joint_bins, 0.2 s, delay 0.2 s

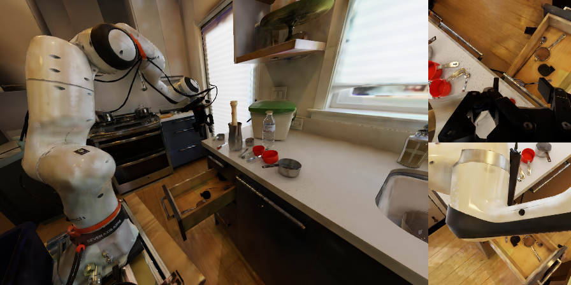R joints 22 19 -5 -100 -25 93 7, 536 55 116, -26 -54 -80, -35 82 -44, 64. Camera 48 -487 379, 65 64 -40, 67 -73 -9

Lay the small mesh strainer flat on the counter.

126 119 127 104 136 153 146 185
